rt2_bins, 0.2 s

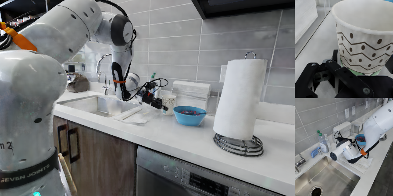R 678 159 211, 51 -79 -34, -84 -54 0, 75. Camera 19 -429 460, 62 75 -21, 78 -63 3

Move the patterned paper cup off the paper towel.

0 127 128 138 128 128 128 38
